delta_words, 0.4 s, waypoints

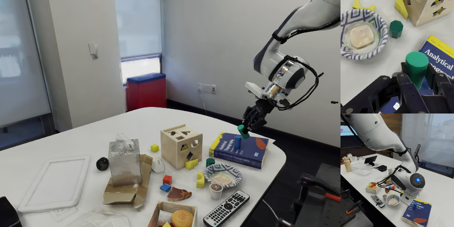R 305 427 892, -58 82 0, -11 -8 99, 30. Camera 599, -1 36 93, 100 2 0

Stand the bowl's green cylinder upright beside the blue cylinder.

R right 41 down 18 away 55 tipnear 6 cw 5 tipleft 29 close 30
